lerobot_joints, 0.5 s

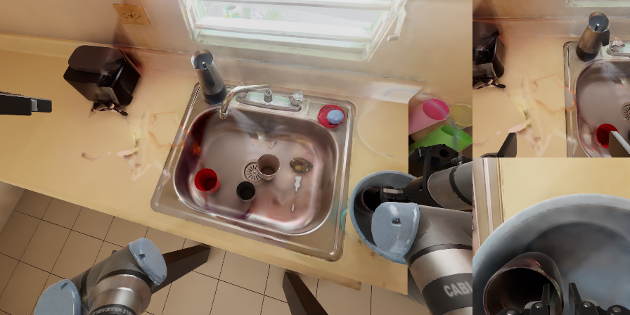R joints -85 -92 -127 -52 95 5, 422 -384 220, -3 8 -100, -1 -100 -8, 21. L joints -45 -52 -111 -85 71 41, 371 364 569, 49 1 -87, 0 -100 -1, 88. Camera 268 -69 823, 29 20 -94, 25 -96 -12
{"right_j1.pos": -84.9, "right_j2.pos": -92.3, "right_j3.pos": -126.9, "right_j4.pos": -52.4, "right_j5.pos": 94.9, "right_j6.pos": 4.7, "right_grip.pos": 24, "left_j1.pos": -44.7, "left_j2.pos": -52.2, "left_j3.pos": -110.8, "left_j4.pos": -85.0, "left_j5.pos": 70.5, "left_j6.pos": 40.8, "left_grip.pos": 100}

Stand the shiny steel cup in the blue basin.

{"right_j1.pos": -80.2, "right_j2.pos": -86.3, "right_j3.pos": -123.6, "right_j4.pos": -61.3, "right_j5.pos": 94.3, "right_j6.pos": 9.5, "right_grip.pos": 24, "left_j1.pos": -44.7, "left_j2.pos": -52.2, "left_j3.pos": -110.8, "left_j4.pos": -85.0, "left_j5.pos": 70.5, "left_j6.pos": 40.8, "left_grip.pos": 100}
